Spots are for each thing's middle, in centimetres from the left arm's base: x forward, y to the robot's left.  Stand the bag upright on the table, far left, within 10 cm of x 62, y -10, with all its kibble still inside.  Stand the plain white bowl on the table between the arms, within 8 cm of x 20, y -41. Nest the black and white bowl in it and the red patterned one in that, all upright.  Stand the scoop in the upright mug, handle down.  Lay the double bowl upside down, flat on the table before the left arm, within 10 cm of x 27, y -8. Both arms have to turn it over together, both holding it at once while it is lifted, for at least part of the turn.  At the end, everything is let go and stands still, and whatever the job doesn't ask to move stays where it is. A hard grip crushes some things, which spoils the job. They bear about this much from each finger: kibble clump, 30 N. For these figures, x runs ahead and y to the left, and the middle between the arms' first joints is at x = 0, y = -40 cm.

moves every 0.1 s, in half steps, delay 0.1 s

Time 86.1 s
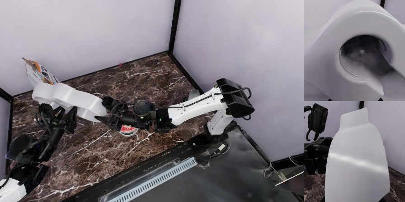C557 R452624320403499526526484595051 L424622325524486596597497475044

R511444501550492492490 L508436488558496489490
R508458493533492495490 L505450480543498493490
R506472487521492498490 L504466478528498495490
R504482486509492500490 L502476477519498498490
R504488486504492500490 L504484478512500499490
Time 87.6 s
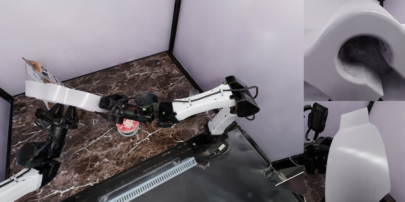C557 R453617321402498522521461590051 L425615324520463591597498478044

L500492496
L500494496
L502494496
L503494497
L503494497
L503494497
L503494497
L503496499
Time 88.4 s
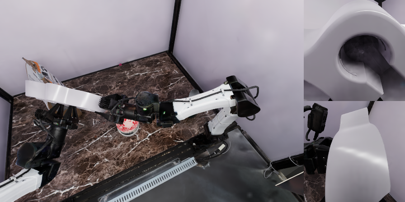C557 R453616321402497522521462590051 L425614324521462590597499477044

L501496498
hold
L500498500501500498524
L500498500501500498524
L497498501501498498523
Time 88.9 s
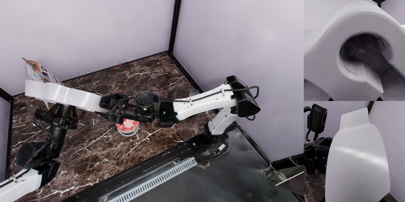C557 R453617320402498520520465591051 L426611322524458588596499473065

R499498506 L492518512491492500500
R500500509507504499490 L492526518488490501500
R500500509507504499490 L492528518488490501500
R500500509507504499490 L492526516488492501500
R500500509505504498490 L494526517488492503500
R501498507 L497526516489494504500
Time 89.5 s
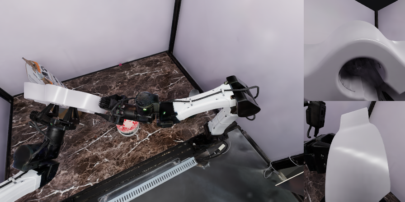C557 R453617320402498520519464591051 L425611322523457587597498474066

R499498506 L494532495490496502500
R499496506 L494534471494498504500
R499494506 L485540436
R499494506 L479542407
R500494504 L458524399505500504500
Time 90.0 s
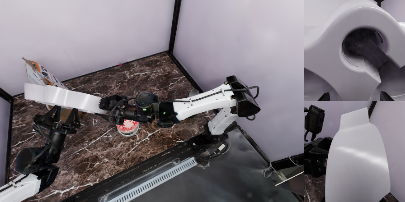C557 R453617320402499520519463591051 L423619316522463590597498476066

R500494504 L444514406507498508500
R499494502 L425508424502494514500
R499494502 L413516440493490519500
R500494500 L416526457482488516500
R500494500 L426544470468488512500
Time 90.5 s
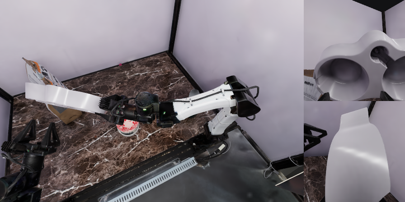C557 R453617320402499520519463591051 L405612298512453588599505489066

R491506491506500501490 L433562483453484501500
R481518485515498500490 L429564487447480491500
R466536473528498497490 L418550473448470485500
R455550459537496497490 L404544460449460481500
R445560442548494496490 L394552447447448476500
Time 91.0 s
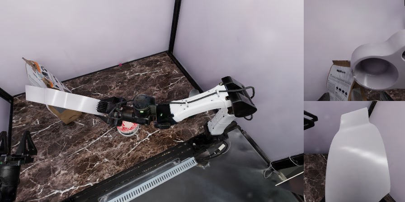C557 R449623319402500521518454587051 L387614291490469595599505512066

R440560435558492498490 L391556439445444470500
R432562432567492498490 L406558441449448468500
R426558431574492501490 L418552445455452468500
R423558434579492501490 L448548461466468473500
R422560435583492501490 L465542475472480479500
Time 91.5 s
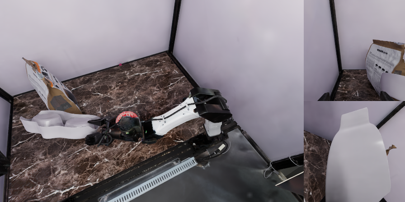C557 R436644307401505514506423564051 L367618279451496587587499549066

R423568443586494500490 L482530487483490485500
R424574450589494499490 L493516492490498493500
R429578459585498497490 L504504500495504497500
R436584466579500495490 L504496500
R454574475560500494490 L507492503
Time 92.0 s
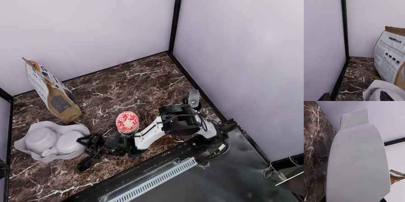C557 R421664298401507512496402519051 L364623277446507584584497554066

R471564482542500495490 L507490503
R486548487526500496490 L505490503
R492536490513500500490 L502494501
R494526489508498502490
R495522487504498502490
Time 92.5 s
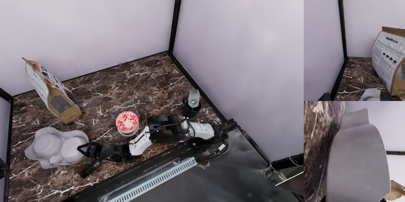C557 R418679297402512514488401500051 L365622277448507585585497552066

R495510487
R497506488
R499506488
R499504488
R500504487
R500506487
R499504488
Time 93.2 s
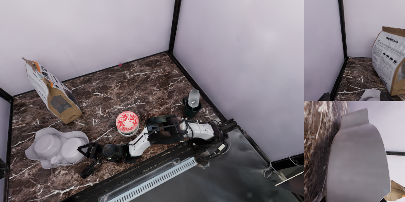C557 R417680297402511514489401499051 L365622277448507585585497552066

R501504489
R500502491
R500502496
hold
hold
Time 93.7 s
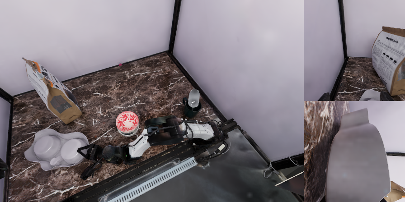C557 R417680295401510513490401499051 L365622277448507585585497552066

hold
R500502500498500495515
R498502499498500490515
R497504501496500476529
R497504501493500462516
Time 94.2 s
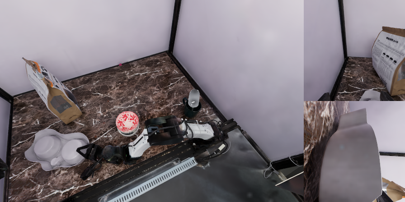C557 R417680295402512513488401499070 L365622277448507585585497552066

R499504502491500452514
R505512504490500440505
R506506505490500440500
R509500509489500442500
R533492509490502456500
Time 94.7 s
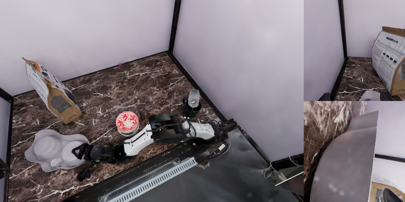C557 R414682293408538511462407502083 L365622277448507585585497552066

R558486507493502468500
R591474509494504480500
R609466508495504487500
R604444519492504488500
R586422528488504488500
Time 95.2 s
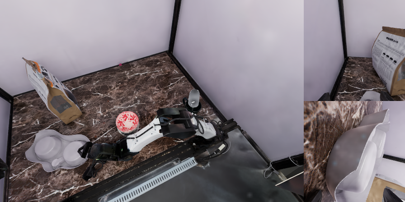C557 R426680294414550510450413504084 L365622277448507585585497552067

R565396560483506490500
R558388588478508486500
R562394623477510487500
R566406638476512489500
R574420640477508494500
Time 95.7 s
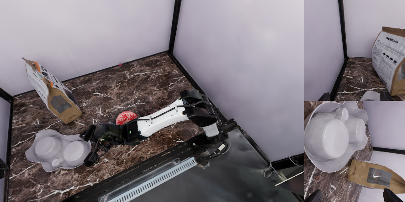C557 R432654310412547509455412516084 L365622277448507585585498552067

R581434634476502495500
R588448630476498495500
R588452629475496497500
R583462606478494499500
R575470585480492500500
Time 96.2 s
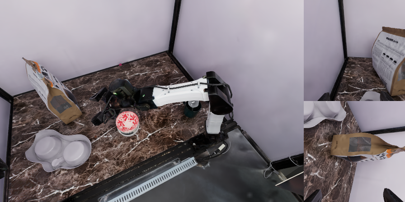C557 R443635341409540510464411529084 L365622277448507585585498552067

R563488551484490497500
R549502527485488495500
R540516505489490491500
R532522493492492490500
R530522487493494490500
